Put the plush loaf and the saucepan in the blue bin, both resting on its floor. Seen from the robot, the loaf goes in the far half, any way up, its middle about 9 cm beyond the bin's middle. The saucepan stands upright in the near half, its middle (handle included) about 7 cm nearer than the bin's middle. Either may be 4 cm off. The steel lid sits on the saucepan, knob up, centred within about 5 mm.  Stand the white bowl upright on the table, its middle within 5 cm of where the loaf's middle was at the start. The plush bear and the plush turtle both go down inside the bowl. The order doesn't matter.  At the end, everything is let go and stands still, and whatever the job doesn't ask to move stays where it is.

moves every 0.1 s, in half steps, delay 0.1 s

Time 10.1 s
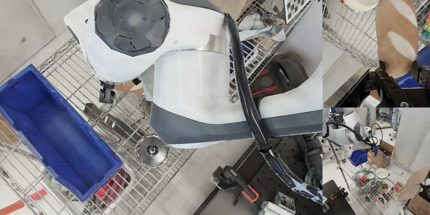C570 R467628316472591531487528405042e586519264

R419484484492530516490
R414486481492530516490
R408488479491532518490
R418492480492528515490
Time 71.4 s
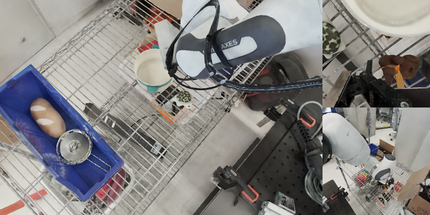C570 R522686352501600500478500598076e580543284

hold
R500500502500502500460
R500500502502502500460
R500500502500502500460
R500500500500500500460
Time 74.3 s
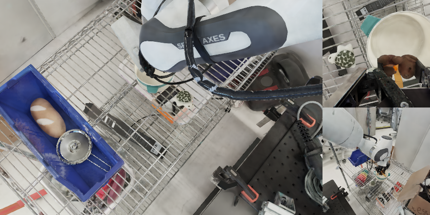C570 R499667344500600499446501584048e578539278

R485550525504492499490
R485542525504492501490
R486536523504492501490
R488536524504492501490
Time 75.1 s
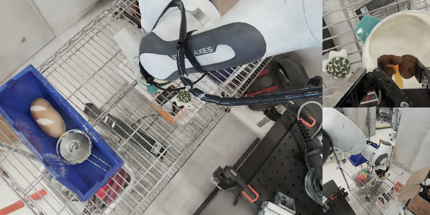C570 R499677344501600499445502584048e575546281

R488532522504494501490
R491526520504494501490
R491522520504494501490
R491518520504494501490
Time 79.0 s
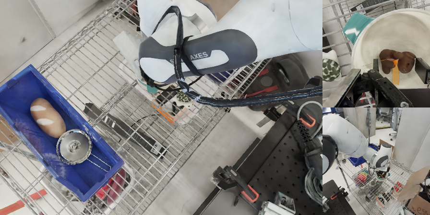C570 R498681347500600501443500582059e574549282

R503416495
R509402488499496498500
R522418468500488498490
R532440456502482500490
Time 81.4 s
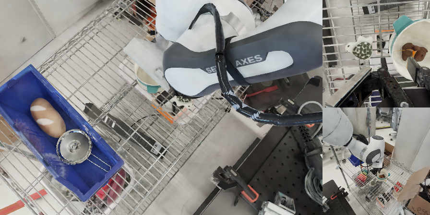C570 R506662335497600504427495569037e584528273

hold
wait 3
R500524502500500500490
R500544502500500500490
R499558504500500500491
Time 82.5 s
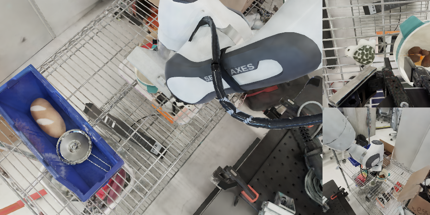C570 R507670334497600504427495569027e582531275

R491532512
R491532512
R490532514
R490532514
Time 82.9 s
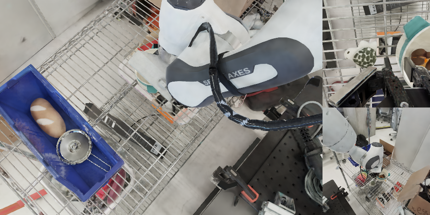C570 R507673333497600504427495569027e581533276

R488532514
R488526516
R488520516
R488514516
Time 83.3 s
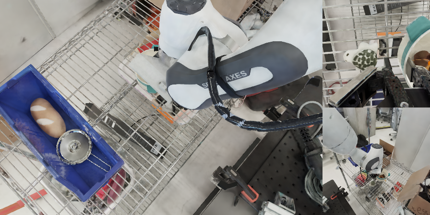C570 R507675333497600503427495569027e580534276

R490512516
R490512514
R493512513
R496510509
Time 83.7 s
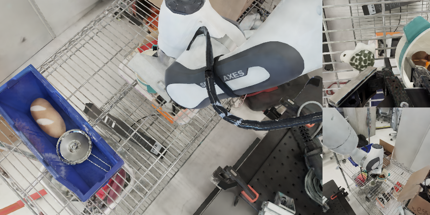C570 R506676334497600504427495569027e580535277

R497506505
hold
hold
R501496496
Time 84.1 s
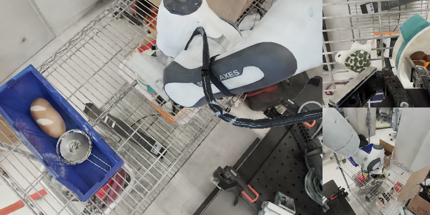C570 R505678336496600504428495569027e579537278

R503496495
R503496495
R505496495
R505496497
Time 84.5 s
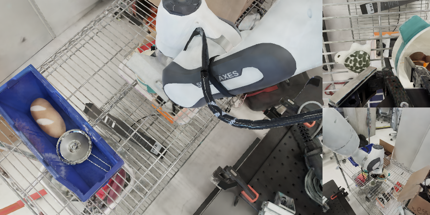C570 R505678335497600504427494568027e579537278

R505496497
R505496497
R505496497
R503496497
R503496497
R503496497
R503496497
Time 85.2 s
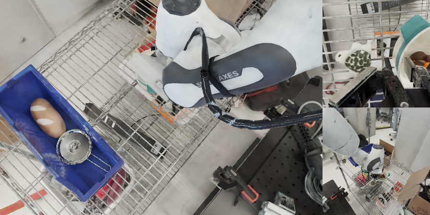C570 R505678335497600504427495568027e579537277

R503498497
R503500497
R503500497
hold
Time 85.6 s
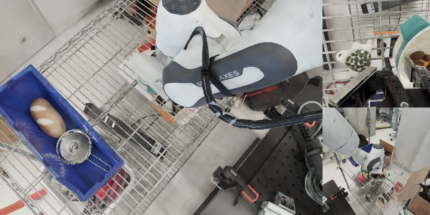C570 R505677335497600504427495568027e579536277

hold
hold
hold
hold
R498500501500500500473
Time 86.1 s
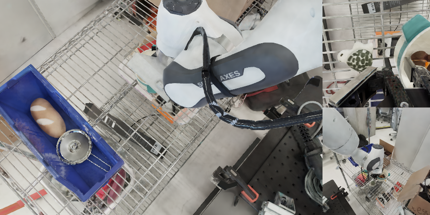C570 R506677335497600504427495568027e579536277

R498500501500500500473
R498500501500500500475
R498500501500500500485
R498500501500500500495
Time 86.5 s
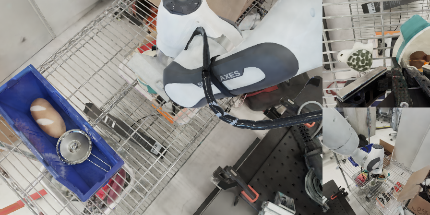C570 R506677335497600504427495568004e579536277

hold
hold
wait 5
R498454501
R498406501
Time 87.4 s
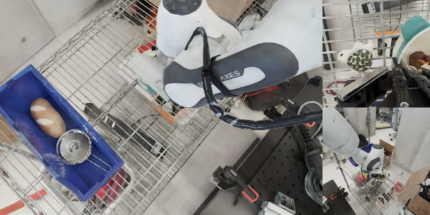C570 R506677335497600504427495568003e579535277

R521384497
R546380491
R579416481
R603456476
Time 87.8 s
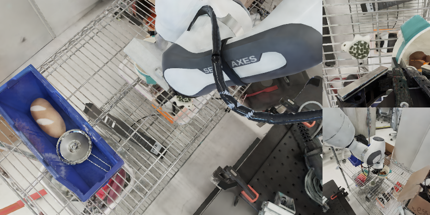C570 R505664336497600505427495569003e583529274

R618486474
R592498478
R585500480
R585496482
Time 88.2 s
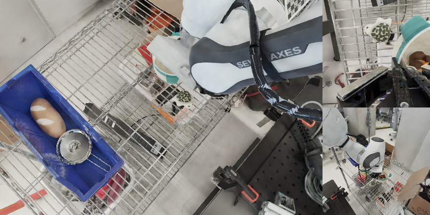C570 R521659334500600503428498569003e591520271

R593494482
R578492486500498506497
R580492485502498507497
R584490484503498505497
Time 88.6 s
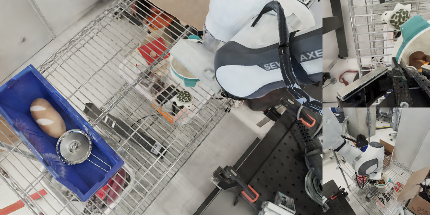C570 R533660332500600502428498569003e596516269

R593492482503498505497
R574492485503498505497
R571504487503498505497
R569520488504498507497
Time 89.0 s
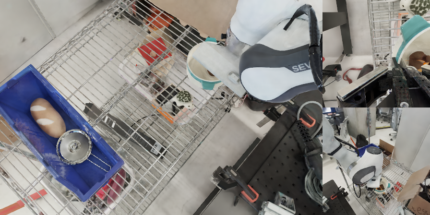C570 R545660330500600502427499569003e601513267

R551542492505498505497
R534554496503500505497
R515556500
R501544504
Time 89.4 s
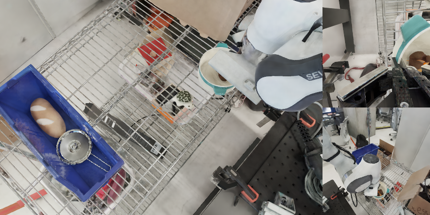C570 R552664328499600502428498569003e603512268

R498542508503498505497
R495538511503498505497
R495536513503498505497
R495534513503498505497
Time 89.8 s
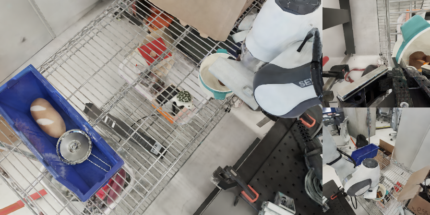C570 R553670327499600502428498569003e600515271

R494532515503498505497
R492530516503498505497
R492530516503500505497
R492530516
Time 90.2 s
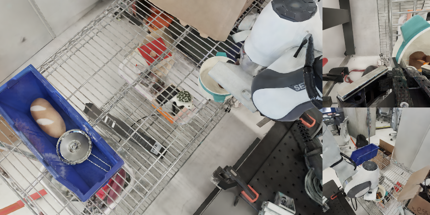C570 R553674327499600502427498569003e599517273

R492524516
R492518516
R492512516503498505497
R492508516505498505497
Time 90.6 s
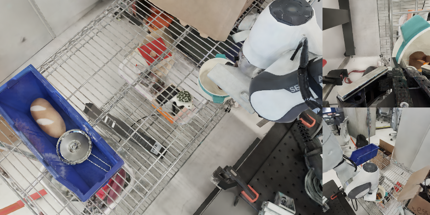C570 R553676327499600502428498569003e598518274

R495508513
R496506507
R498504501
hold
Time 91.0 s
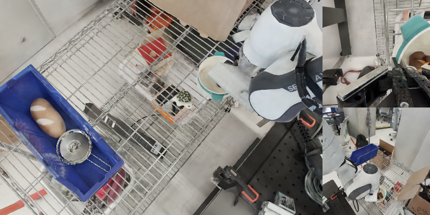C570 R553677329497600504427495568003e597519275

R497498497
R499498498
hold
hold
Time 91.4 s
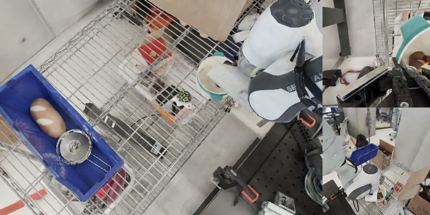C570 R552677329497600504427495568003e597520275

hold
R500498498498500500525
R500498498498500500525
R500498498500500500524
R502498499500500498514
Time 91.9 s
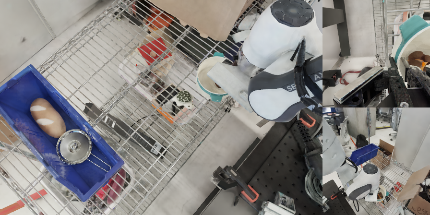C570 R552677329497600504427495568017e597520276

R502498499499500498505
hold
hold
hold
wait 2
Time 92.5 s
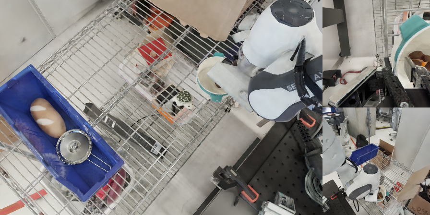C570 R552677329497600504427495568027e597520276

hold
hold
R500464498
R500432498
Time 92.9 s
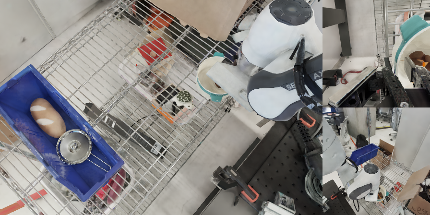C570 R552677329497600503427496568027e598519275

R484414496502504500507
R471410493500510500507
R446438485500518500524
R427468480498524500518
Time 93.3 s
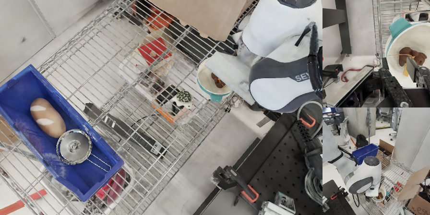C570 R549666329498600503428496569035e600515270

R422494481499524498516
R415510485497526497524
R414516491497526497518
R417522496497526497516
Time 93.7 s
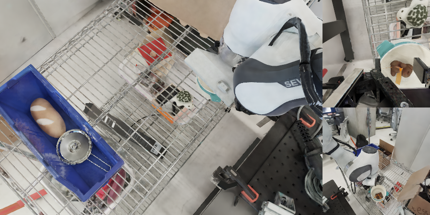C570 R539661326499600503433497575054e598513266

R437524503498520500506
R447524505498518500517
R455522505498518500518
R458520504499518498516
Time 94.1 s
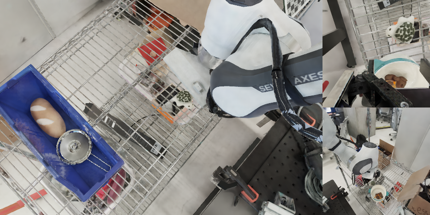C570 R528662324499600502440498580077e593516266

R458518502499516498507
R463518501498514500500
R468520502500512500500
R472520503500512500500
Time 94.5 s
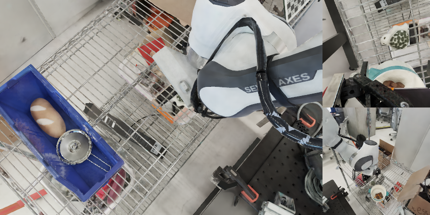C570 R524662323500600501444499583088e590518266

R474520504500512500500
R475518502498510500500
R477518502498510500500
R483518504498508500500
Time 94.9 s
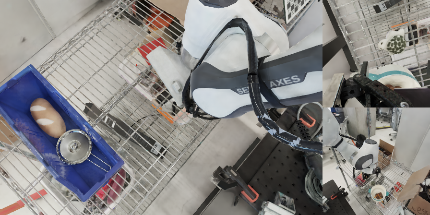C570 R520662323500600501447499584088e589519266

R489518503500508500500
R493518504500508500500
R493516502500506500500
R493516502500506500500
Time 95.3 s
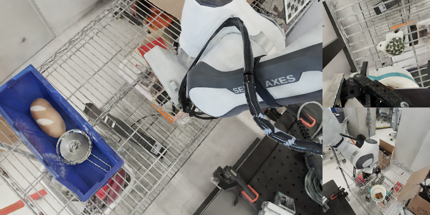C570 R519663323501600501448500585088e588520266

R493514502
R495512503
R497506503
R497502503
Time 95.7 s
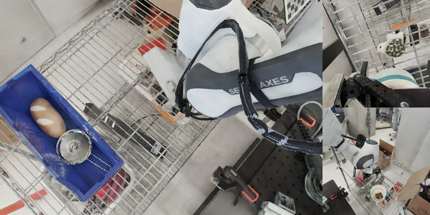C570 R519665323501600500450500586088e587521267

hold
hold
hold
hold
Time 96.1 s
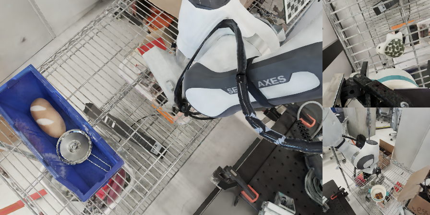C570 R518665324501600500450500587088e586522267

hold
R500528498500496500500
R501558496500494500500
R501566496500494500500
R501576496500492500493
R498570500500490500493
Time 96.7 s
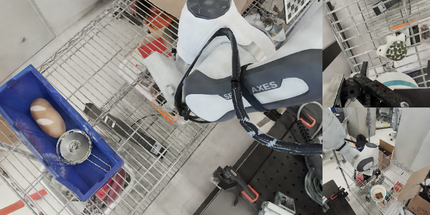C570 R519671323501600501450500586088e584524269

R496560501500490500494
R493550502500488500500
R493536504500490502500
R493528504500490502500
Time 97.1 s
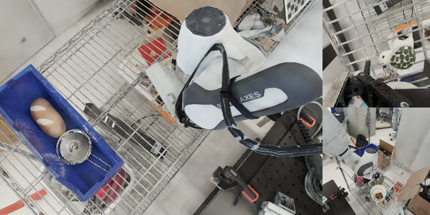C570 R519680323501600501448500586081e580529271

R493524502500492502500
R495522503500492502500
R496524501500492500500
R496524501498492500500
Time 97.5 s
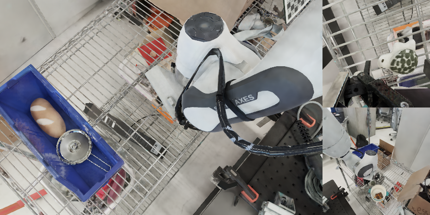C570 R519683323501600501448499585081e579532272

R496524501498492500500
R496520501500492502500
R496514501500492502500
R496510501500492502500
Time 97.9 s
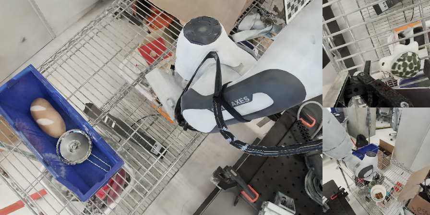C570 R519685323501600501447500585081e578533273

R496506501498494501500
R496504501498494501500
R496502501498494501500
R498502500498494501500
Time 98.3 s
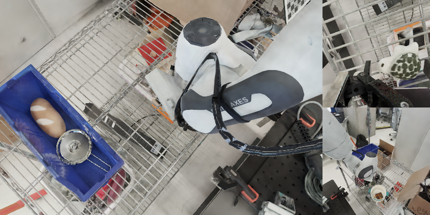C570 R518686323501600501447499585081e578534274

hold
hold
hold
hold
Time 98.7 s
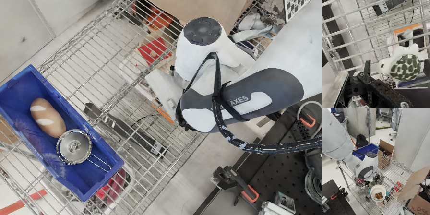C570 R518687323500600501445500584081e578534274

hold
hold
hold
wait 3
R500500500500500498460
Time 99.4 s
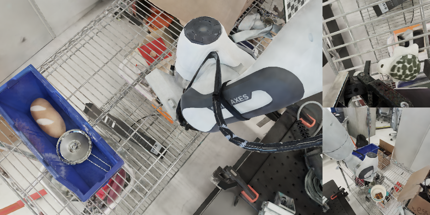C570 R518687323500600500445500583081e578534275

R500500500500500498460
R500500500500500498460
R500500498500500498460
R502500499500500498460
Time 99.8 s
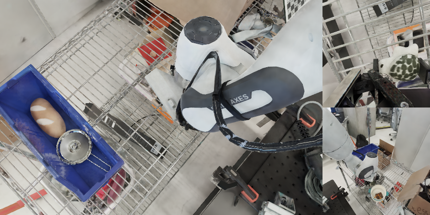C570 R518687323500600500445500583055e578534275

R502500499500500498460
R502500499500500498460
R502500500500500498460
hold
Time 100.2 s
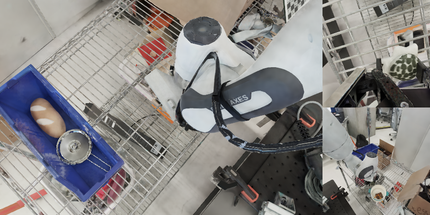C570 R518687323500600500445500583051e578534274

hold
hold
hold
R502452500
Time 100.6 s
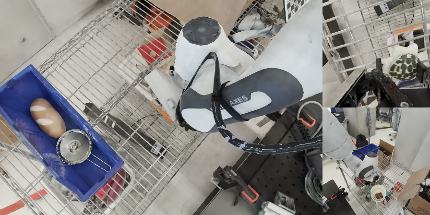C570 R518687323501600500444500583051e578534274

R500406500
R508366502
R516342502500498500490
R545366511
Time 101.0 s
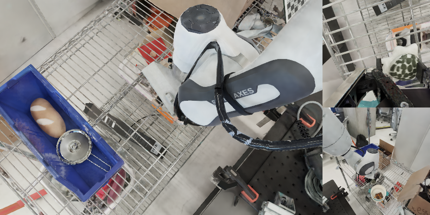C570 R517680325501600500444500583051e580531273

R572400518
R584438519
R593470525
R596486530498494501490
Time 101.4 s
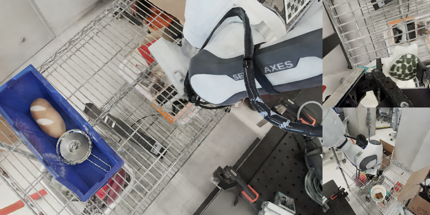C570 R523662330502600501445500584051e588521269

R588492528499494504490
R567512521499494504490
R549532512501494504490
R524550502500494506490
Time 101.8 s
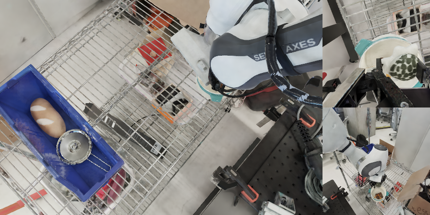C570 R535663335503600500445502583051e592519271

R509560496502494507490
R501562496502496507490
R497546497502496507490
R496538499500496506490
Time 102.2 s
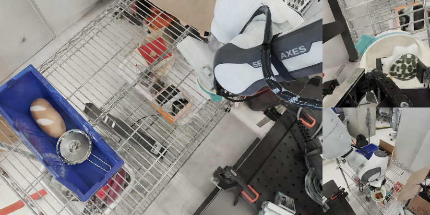C570 R539671336504600500444502583051e591522274

R492528500500496506490
R491524502502496509490
R489522503502496509490
R489522503502496509490
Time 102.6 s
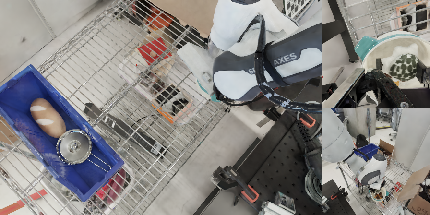C570 R539676335504600500444502583051e589525275

R489522503500498506490
R489522503500498506490
R486520505500498508490
R486516505502498509490
